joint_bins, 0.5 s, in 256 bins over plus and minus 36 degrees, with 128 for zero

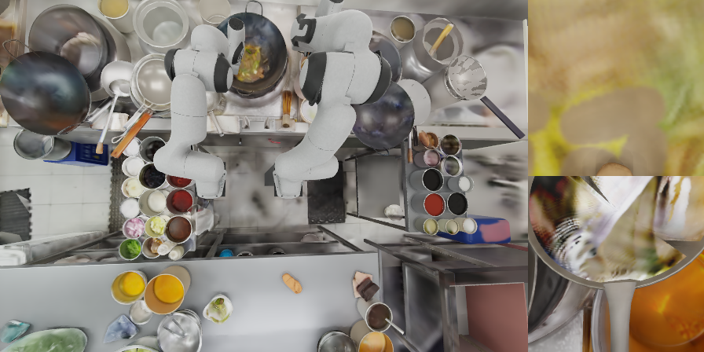R joints 0 21 -7 -114 4 138 36, 612 -303 239, 5 0 -100, -2 -100 0, 11. L joints -10 57 -2 -86 12 147 120, 698 88 39, 10 7 -99, -99 12 -9, 32. Camera -89 -3 1053, 7 -8 -99, 0 -100 8

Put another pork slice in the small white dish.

128 128 128 128 128 128 128 0 128 128 128 127 127 127 126 45
